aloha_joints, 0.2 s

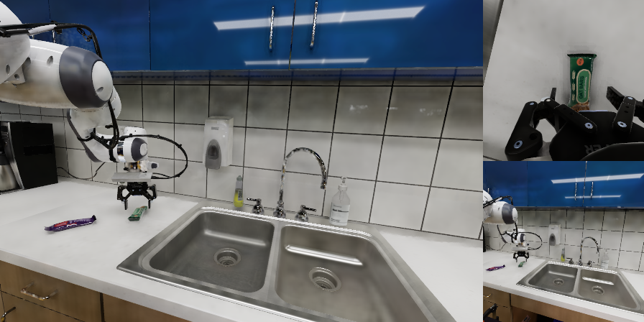R joints 22 53 2 -76 -2 128 -6, 681 293 31, 0 -1 -100, -48 88 -1, 87. Camera 17 -326 398, 95 25 -16, 26 -96 6
[0.385, 0.923, 0.033, -1.318, -0.036, 2.236, -0.111, 1.00]

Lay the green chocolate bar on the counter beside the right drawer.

[0.383, 0.814, 0.036, -1.351, -0.033, 2.159, -0.111, 1.00]
